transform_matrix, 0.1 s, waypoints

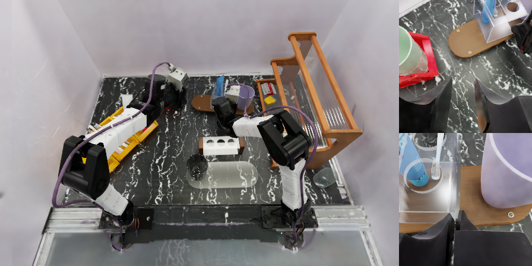R 487 -113 57, 90 -23 -37, -25 -97 1, 4. L 434 94 185, 73 -51 -46, -57 -82 0, 27. Camera -123 11 849, 51 2 -86, 0 -100 -2
right matrix: 0.358 -0.248 0.900 0.487 -0.084 -0.969 -0.233 -0.113 0.930 0.008 -0.368 0.057; gripper: 0.004
left matrix: 0.379 -0.572 0.727 0.434 -0.264 -0.820 -0.507 0.094 0.887 0.000 -0.462 0.185; gripper: 0.027

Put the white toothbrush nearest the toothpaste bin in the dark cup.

right matrix: 0.335 -0.237 0.912 0.457 -0.089 -0.971 -0.220 -0.107 0.938 -0.007 -0.347 0.072; gripper: 0.000
left matrix: 0.379 -0.570 0.729 0.433 -0.265 -0.821 -0.505 0.095 0.887 -0.002 -0.463 0.184; gripper: 0.026
